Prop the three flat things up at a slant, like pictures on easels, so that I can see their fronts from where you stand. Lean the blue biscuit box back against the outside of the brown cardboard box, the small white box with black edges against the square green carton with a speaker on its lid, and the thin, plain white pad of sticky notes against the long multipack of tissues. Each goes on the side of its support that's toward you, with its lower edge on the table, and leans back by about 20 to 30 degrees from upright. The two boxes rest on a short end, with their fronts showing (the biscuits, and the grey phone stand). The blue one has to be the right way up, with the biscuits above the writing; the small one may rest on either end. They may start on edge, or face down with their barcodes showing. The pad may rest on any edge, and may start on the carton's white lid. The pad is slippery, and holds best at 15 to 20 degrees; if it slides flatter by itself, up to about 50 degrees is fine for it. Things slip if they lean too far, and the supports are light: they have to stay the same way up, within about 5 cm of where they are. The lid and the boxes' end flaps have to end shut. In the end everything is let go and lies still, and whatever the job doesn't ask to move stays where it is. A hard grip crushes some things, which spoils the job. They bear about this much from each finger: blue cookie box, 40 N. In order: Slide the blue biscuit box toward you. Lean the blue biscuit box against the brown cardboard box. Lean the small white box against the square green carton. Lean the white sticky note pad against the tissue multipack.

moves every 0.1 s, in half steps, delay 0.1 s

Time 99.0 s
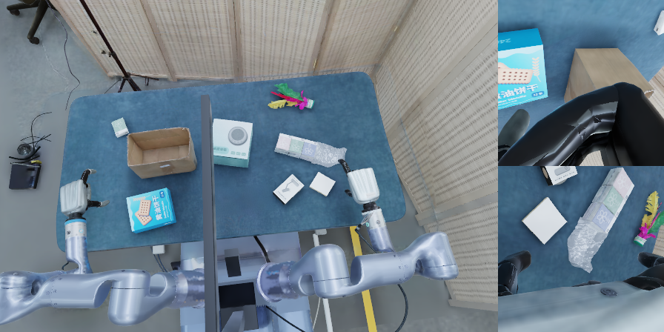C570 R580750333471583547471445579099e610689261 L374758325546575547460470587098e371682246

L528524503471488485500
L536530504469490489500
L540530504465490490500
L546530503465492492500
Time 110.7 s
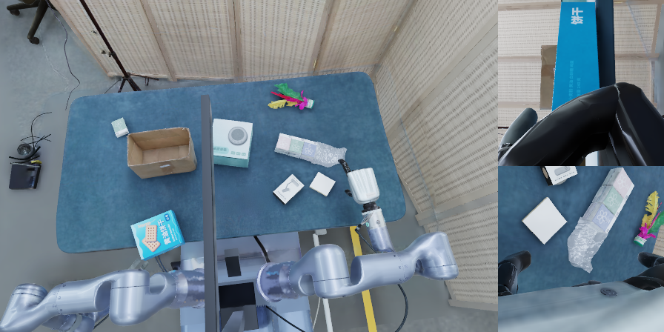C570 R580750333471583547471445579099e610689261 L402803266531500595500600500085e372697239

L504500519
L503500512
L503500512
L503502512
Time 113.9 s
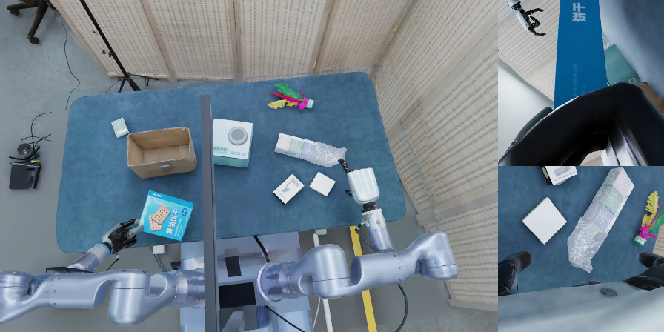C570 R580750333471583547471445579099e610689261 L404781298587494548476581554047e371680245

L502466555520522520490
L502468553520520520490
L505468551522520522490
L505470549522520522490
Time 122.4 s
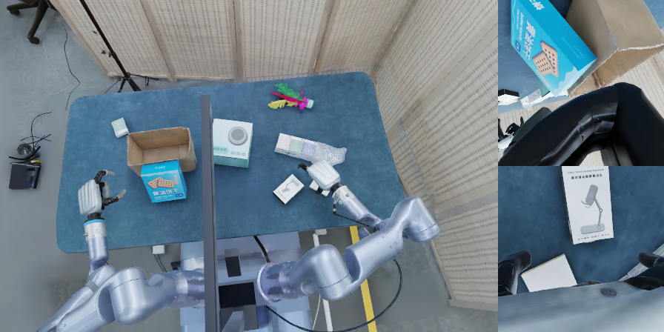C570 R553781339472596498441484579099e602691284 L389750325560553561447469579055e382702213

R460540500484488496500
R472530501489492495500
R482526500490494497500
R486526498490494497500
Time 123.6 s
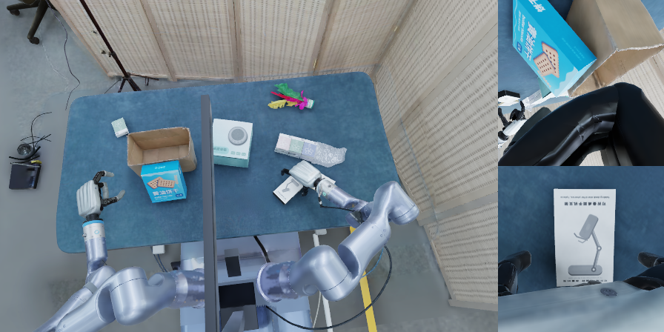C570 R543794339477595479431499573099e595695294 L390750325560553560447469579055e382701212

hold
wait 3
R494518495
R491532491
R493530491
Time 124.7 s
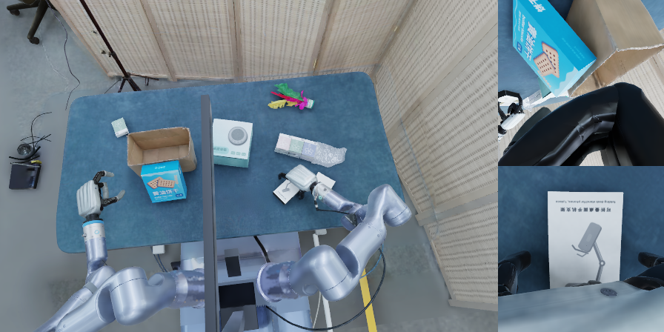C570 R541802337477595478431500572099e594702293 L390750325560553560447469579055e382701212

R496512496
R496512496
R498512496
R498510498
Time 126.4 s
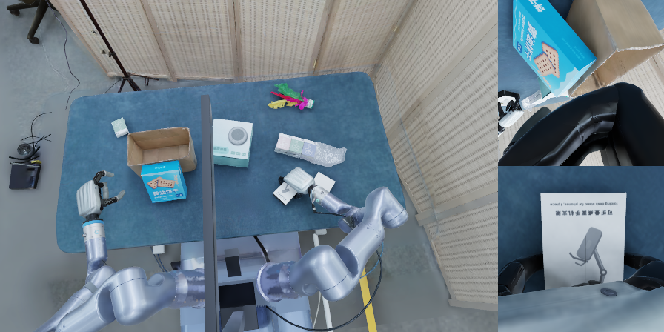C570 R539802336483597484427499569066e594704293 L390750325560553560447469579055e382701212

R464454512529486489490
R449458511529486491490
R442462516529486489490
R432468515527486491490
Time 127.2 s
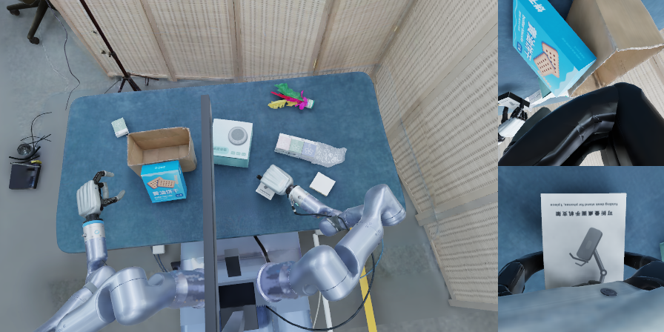C570 R520791341502598520414491550066e591705295 L390750325560553560447469579055e382701212

R444482512515490496490
R450488515515492496490
R441488522523490490490
R444486516517490494490
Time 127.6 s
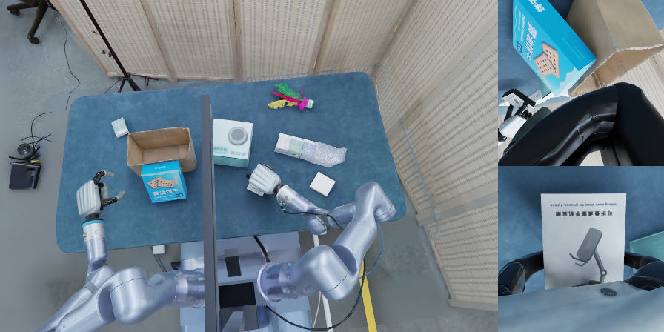C570 R510789343506595532410491542066e587709298 L390750325560553560447469579055e382701212

R446490516517490494490
R439492522523488488490
R444492514517490494490
R446494514517492494490
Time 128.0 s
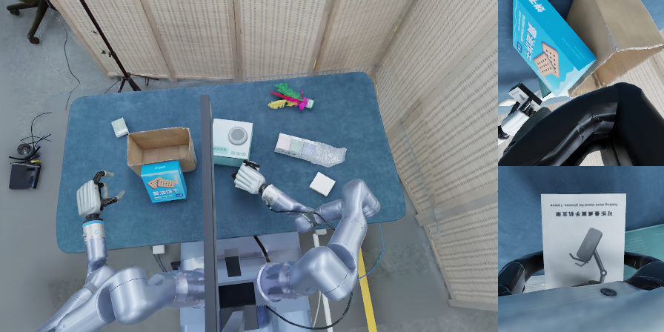C570 R496788346508588546406492532066e578714302 L390750325560553560447469579055e382701212

R442496516521490490490
R443494508517490494490
R455498511517492494490
R460500512517492494490
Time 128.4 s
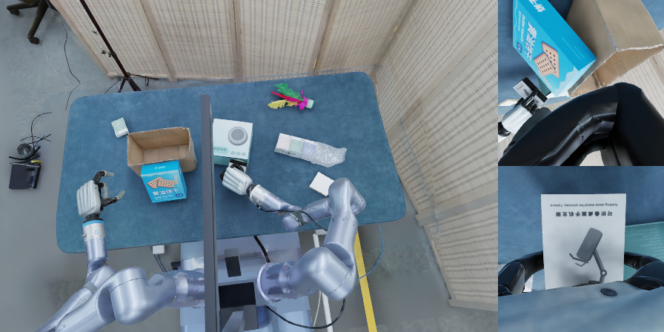C570 R486789348511580559403495524066e570718304 L390750325560553560447469579055e382701212

R465498508515492496490
R473496509513494495490
R481496508508496497490
R487500509508496497490
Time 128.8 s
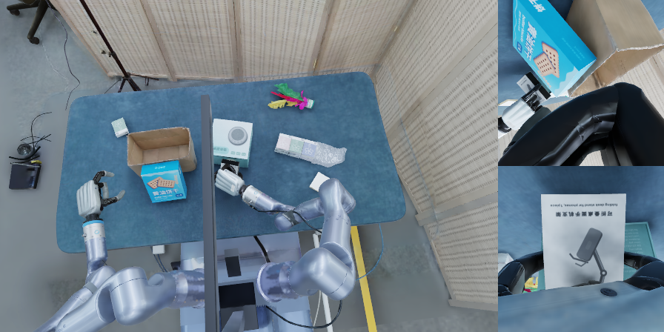C570 R481789349511575565402497519066e565720304 L390750325560553560447469579055e382701212

R491502511510494497490
R489504509510494497490
R491502509510494497490
R489502507510494497490
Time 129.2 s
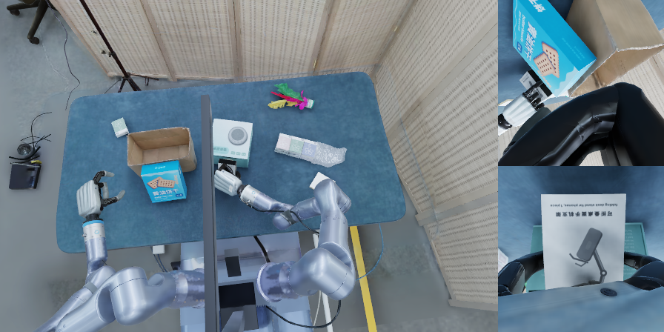C570 R479791351510571570401499515066e562721305 L390750325560553560447469579055e382701212

R491500509510494497490
R495498506506498499490
R500494504
R500494502
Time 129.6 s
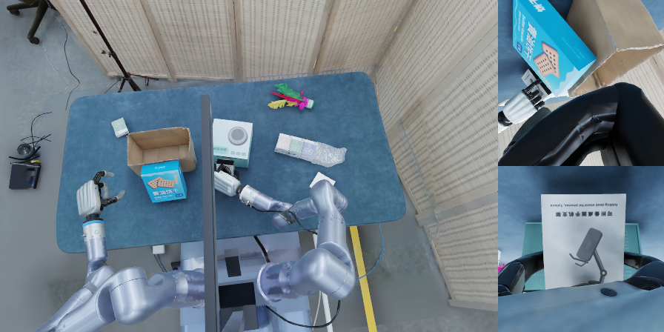C570 R477792352509567573401501512066e560722305 L390750325560553560447469579055e382701212

R500494502
R500494504
R500496504
hold
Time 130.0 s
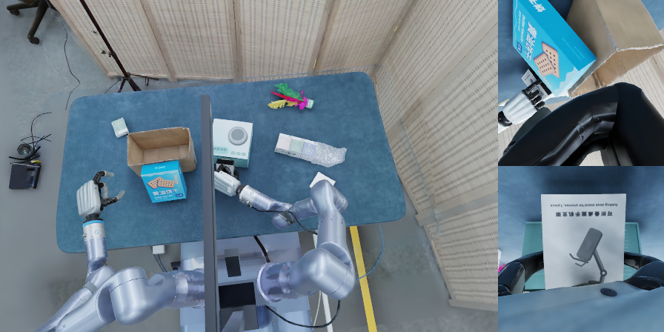C570 R477791352509567574401500512066e560722305 L390750325560553560447469579055e382701212

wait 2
R501506506
R501510508
R499512506
R498510502
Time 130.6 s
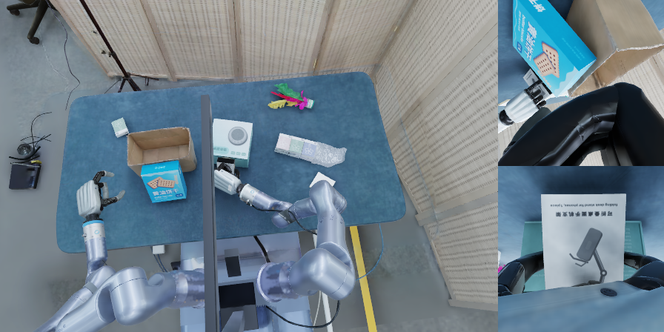C570 R478792353510567573401500513066e560723304 L390750325560553560447469579055e382701212

R500510504
R499512506
R499512506
R500510502500498500527
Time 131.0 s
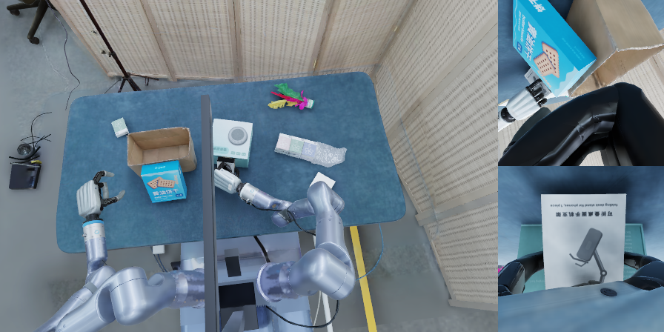C570 R478794355509567574401499513066e558724304 L390750325560553560447469579055e382701212

R500508498498498498527
R500508496498498498519
R500504496500500500506
hold
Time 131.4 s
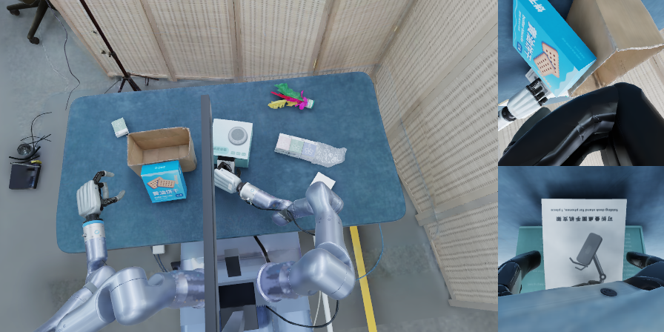C570 R478794355509567574401499512082e558724304 L390750325560553560447469579055e382701212

R500504496
hold
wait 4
R498482480
R494464459
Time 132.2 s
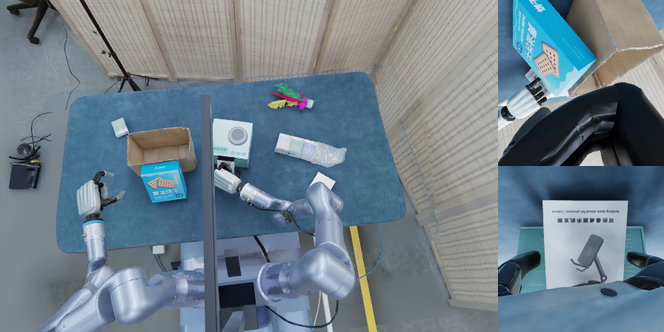C570 R478794353510566574401501512082e559724303 L390750325560553560447469579055e382701212

R506464460491512507500
R525472471485526512500
R547480479482532516500
R558484482482532518500
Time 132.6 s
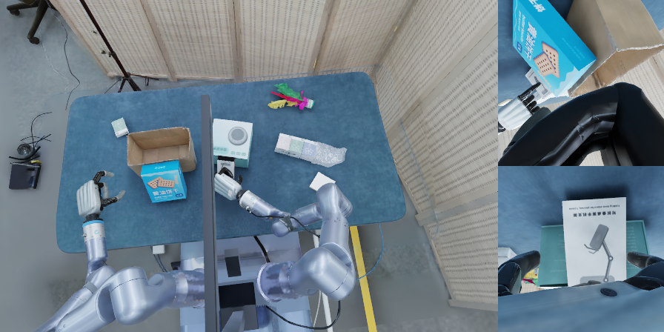C570 R482788345514573567404495526082e567725301 L390750325560553560447469579055e382701212

R570490487486528517505
R570492489488524517505
R561494491491520513500
R561494493493518511506
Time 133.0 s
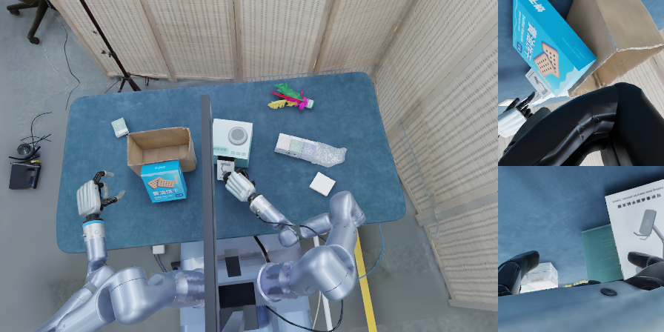C570 R494787343517580557410489542084e575726295 L390750325560553560447469579055e382701212

R567496491491518513506
R573498492491520513500
R545496497495512508500
R545498497495512510505
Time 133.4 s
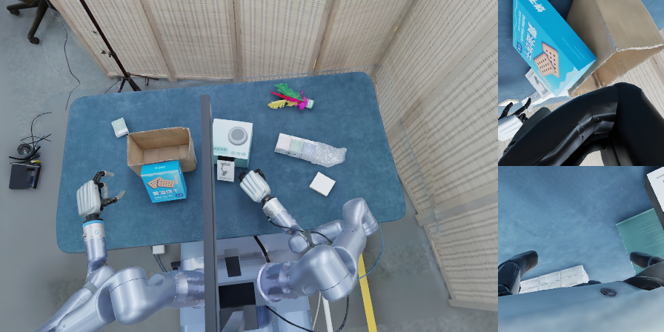C570 R508786341517585549418485555087e583725289 L390750325560553560447469579055e382701212

R559496494492518517505
R563498495493518513500
R561498495492520515505
R567500495490524521505
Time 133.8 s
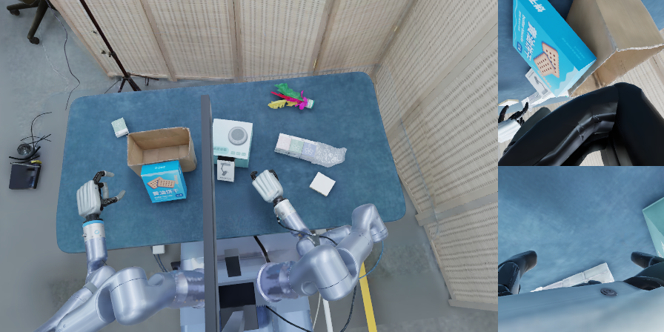C570 R519786339511590541428479566089e589723284 L390750325560553560447469579055e382701212

R551500497493516513500
R546500499493516513505
R557502496490524521505
R566504501489528523505
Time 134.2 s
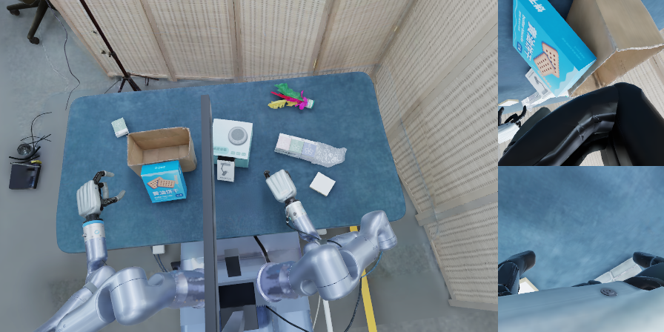C570 R531787338504594533442476578092e593722279 L390750325560553560447469579055e382701212

R560504502489528525500
R558504504489528523500
R560504502487528523500
R560504502489528525500
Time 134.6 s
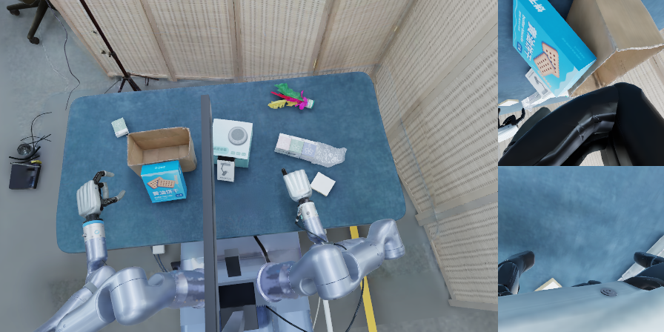C570 R543788338492597524464475590093e597720273 L390750325560553560447469579056e382701212

R562504505489528523500
R566504505490528521500
R566504505491528523500
R566506503491528523500
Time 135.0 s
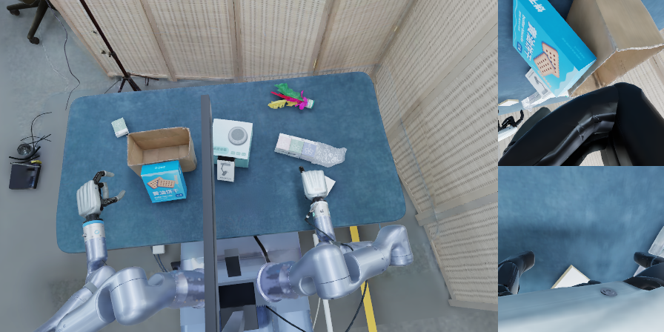C570 R555790339478596519488478597093e601717269 L390750325560553560447469579056e382701212

R570506506490528521500
R568506505490530519500
R558506504492530519500
R534504504495518511500
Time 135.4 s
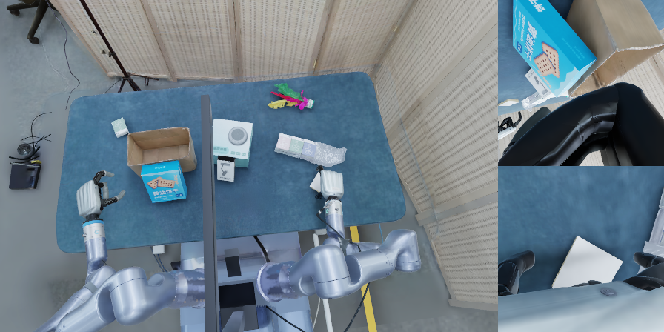C570 R567791339468593518509484598093e603714266 L390750325560553560447469579056e382701212

R530504505495518511500
R530506505494524515500
R526506503497520512500
R518506504497520512500
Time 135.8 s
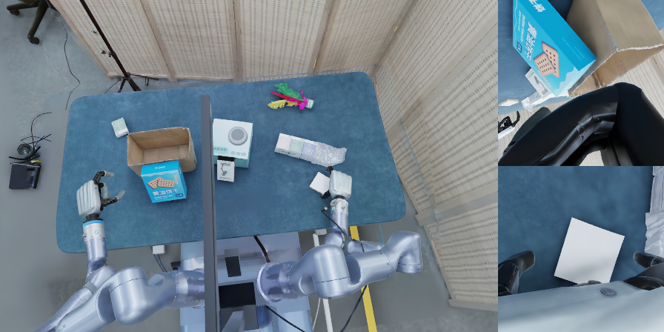C570 R574793339462590520526490596093e603714264 L390750325560553560447469579056e382701212

R517508506495522511500
R513506505497520510500
R506502505499512506500
R504504504499510506500
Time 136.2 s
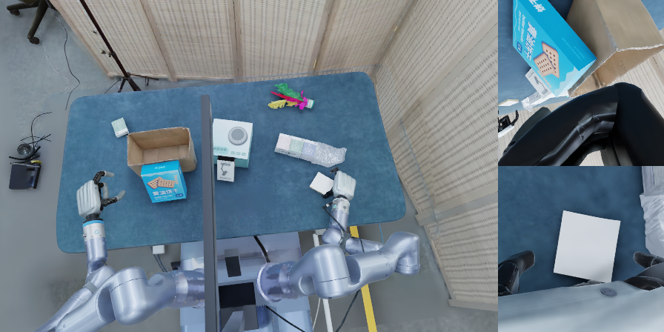C570 R577795340459588522539496592093e602715264 L390750325560553560447469579056e382701212

R503508506497514508500
R503510506497516508500
R503510506497516506500
R504506504500510504500
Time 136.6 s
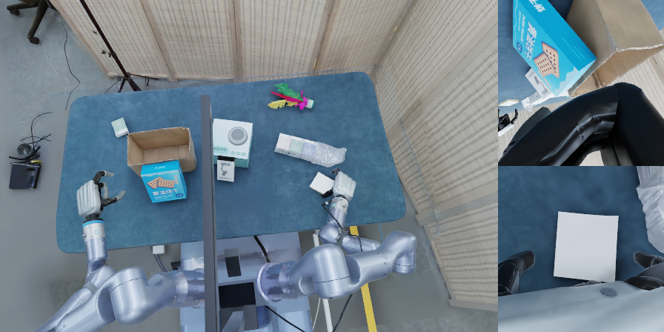C570 R577797340457587524549500587093e601718265 L390750325560553560447469579056e382701212

R502500504
R504498504
R502496504
R502498504
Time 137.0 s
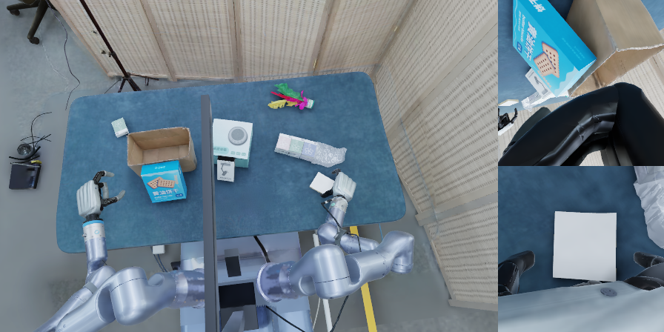C570 R577798341456586525550500587093e600719265 L390750325560553560447469579056e382701212

R500498502
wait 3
R491514505
R485528508
R485528506
R489524505
R492520503
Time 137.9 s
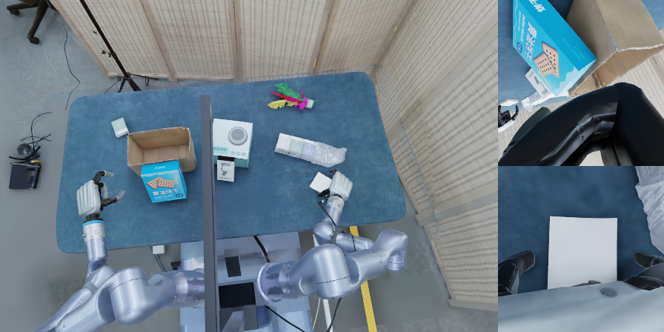C570 R575802343456586526550500586093e597723267 L390750325560553560447469579056e382701212

R490518501
R492514501
R494514501
R494514503
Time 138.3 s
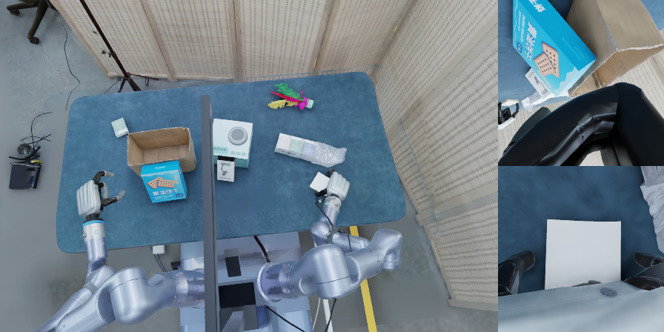C570 R574805343456586526550500586093e596725268 L390750325560553560447469579056e382701212

R492514501
R500500500500500500500
R500500500
R504500498
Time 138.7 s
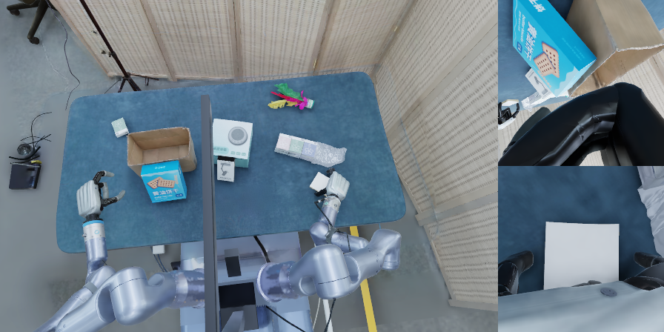C570 R574804344457586527551499586094e595725268 L390750325560553560447469579056e382701212

R502496498
R504498498e502498498
hold
hold
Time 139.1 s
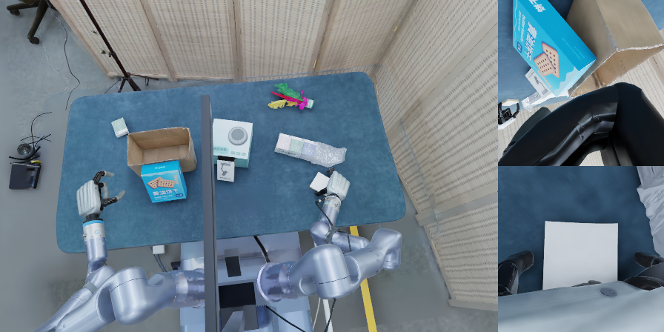C570 R574804344457586526550499586094e595725268 L390750325560553560447469579056e382701212

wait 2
R498504498
R496508498
R496508500
R498508500
R496506500
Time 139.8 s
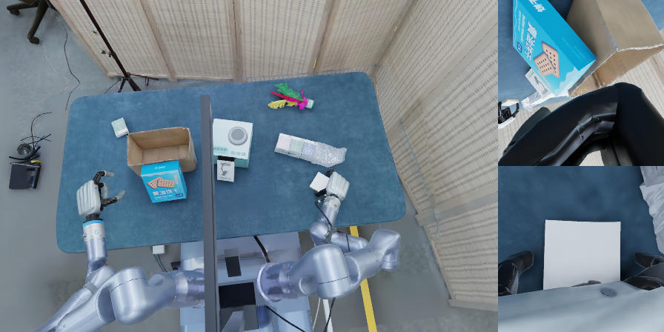C570 R574805344457586527551499586094e595726268 L390750325560553560447469579056e382701212

R496508498498498500500
R496508498496498500460
R496508498496498502460
R500500500500500500460
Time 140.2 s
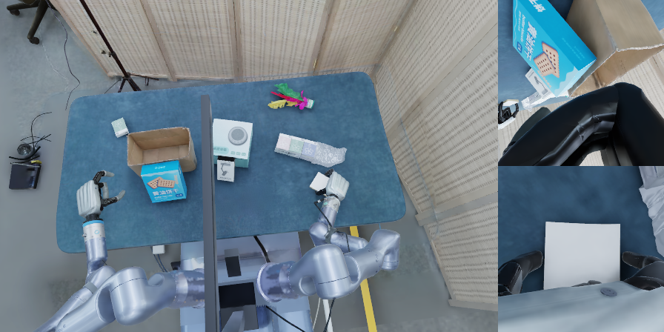C570 R573805344457586526550499587070e595726268 L390750325560553560447469579056e382701212

R500500500500500500460
R498502498500500500460
R498502498500500500460
hold
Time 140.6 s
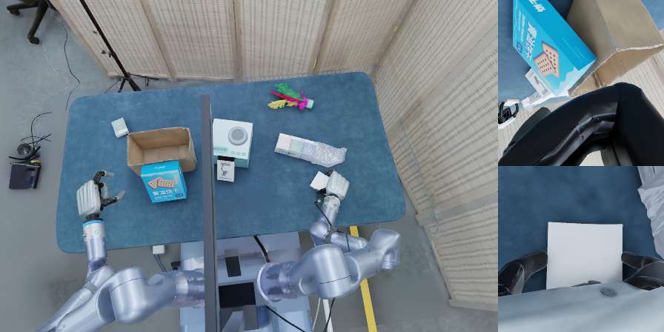C570 R573805344457586527550498586070e595726268 L390750325560553560447469579056e382701212

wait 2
R500500498500500500516
R500500500500500500516
R500500500498500500512
R500500500498500500505
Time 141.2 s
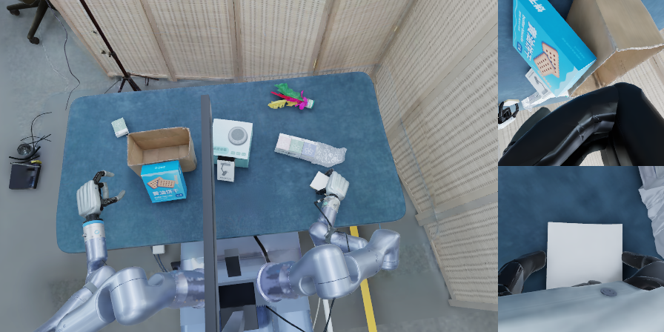C570 R573805343457586526550499586073e595726268 L390750325560553560447469579056e382701212

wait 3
R500502502
hold
R500504500
R500506500
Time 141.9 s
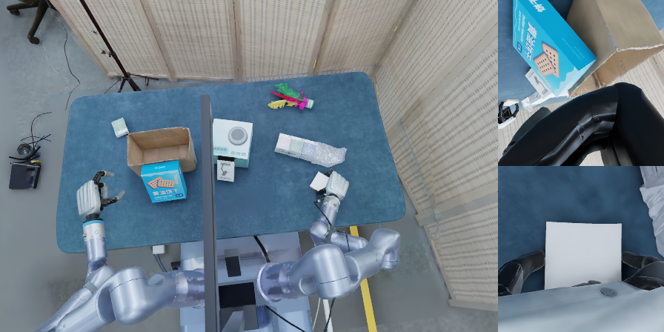C570 R573805344457586526550499586073e595726268 L390750325560553560447469579056e382701212

R500504500500500500460
R498504498500500500460
R500504498500500500460
R500504496500500502460
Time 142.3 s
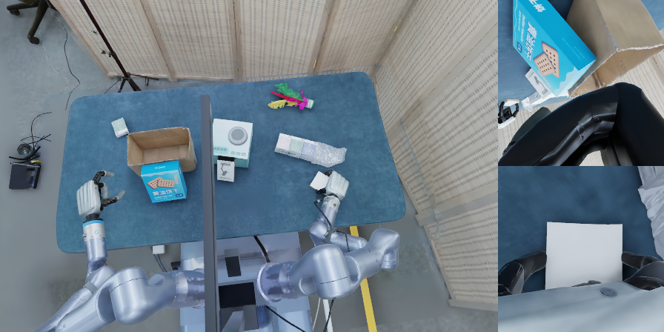C570 R573805344457586527550498586070e594726268 L390750325560553560447469579056e382701212

R500504496498500500460
R500504496
R500504496
R500504496
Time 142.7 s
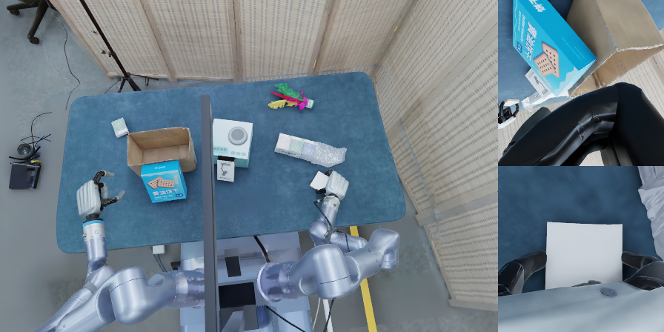C570 R573805344457586527550498587070e595726268 L390750325560553560447469579056e382701212

R500504498
R500504498
R500504496
R500504496
R500504498
R500504498
R500504496
R500504496
R500504498
R500504498
R498486498498488496490
R494468499497478490490
R489460505500470484490
R485464510502466482490
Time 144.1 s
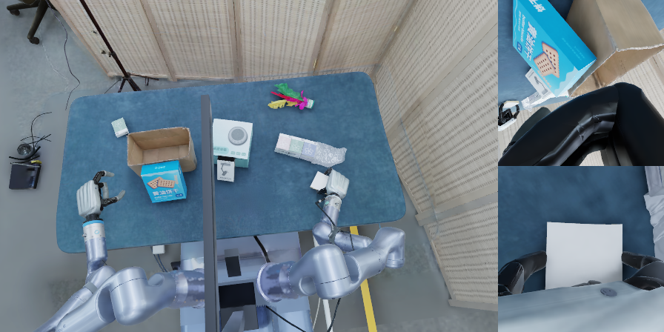C570 R572801344460590519538497593070e598720269 L390750325560553560447469579056e382701212

R481472510502466480490
R477474512502468480490
R470478513504468480490
R470478515504468480490
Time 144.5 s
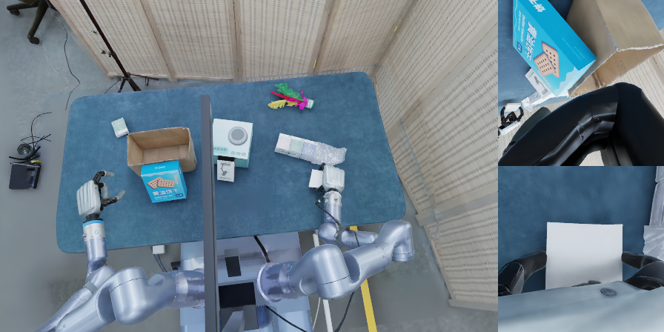C570 R569797345468594512517493598070e600715273 L390750325560553560447469579056e382701212

R468482515504468478490
R468484517506468479490
R466488516506468479490
R470490519507468477490
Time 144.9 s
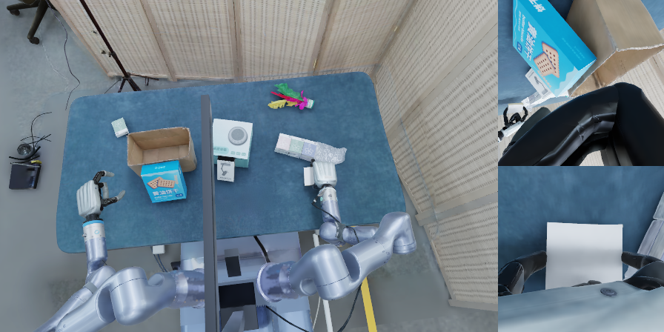C570 R562794348481598509492490599070e600711278 L390750325560553560447469579056e382701212

R468492519508468479490
R470494519508470479490
R472496519509470477490
R470496519511470477490
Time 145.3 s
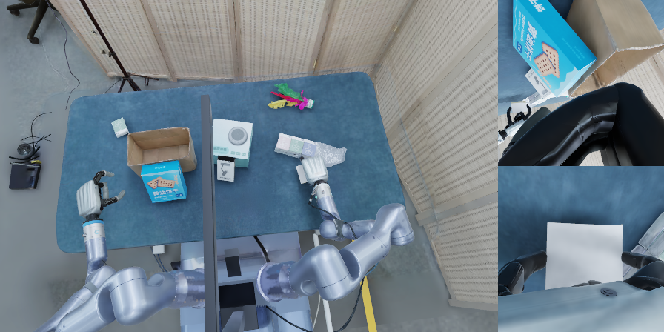C570 R555793352497599511466488593070e598709283 L390750325560553560447469579056e382701212

R470498519511470477490
R468500519510468479490
R470500519510468479490
R472502519513470477490
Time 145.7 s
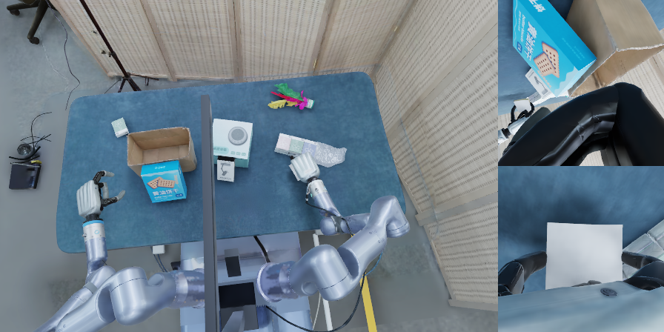C570 R550794356510598519444490582070e595709288 L390750325560553560447469579056e382701212

R472502519512470479490
R472500519512470481490
R474500519514470479490
R474500517514468479490
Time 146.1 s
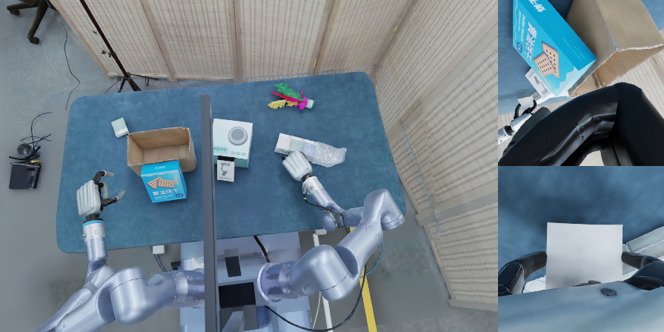C570 R545794359519594529429492570070e592708292 L390750325560553560447469579056e382701212

R476500518514468481490
R478500520516468482490
R478502516516468482490
R480502514516470484490
